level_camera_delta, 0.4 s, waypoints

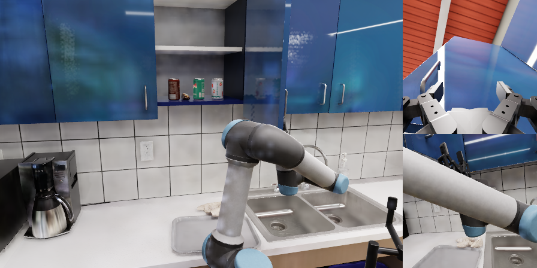R 305 185 1046, -17 -99 2, 9 1 100, 79. Camera 784, 0 22 98, 100 0 0

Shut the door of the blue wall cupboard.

R486500497500501499501
